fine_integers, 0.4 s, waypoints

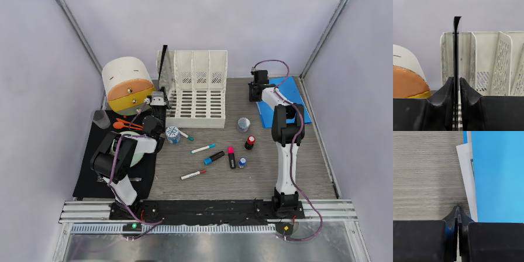R 580 -270 18, 63 -1 -78, 0 -100 1, 0. L 459 179 252, 92 -4 38, -4 -100 -1, 7. Camera -160 8 963, 50 3 -87, 0 -100 -3
58009,-26974,1809,29547,-4,10403,0,45905,17922,25242,17268,-441,25907,747

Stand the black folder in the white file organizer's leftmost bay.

57865,-26989,921,29598,10,10209,0,45999,17918,24660,17513,-371,25724,0
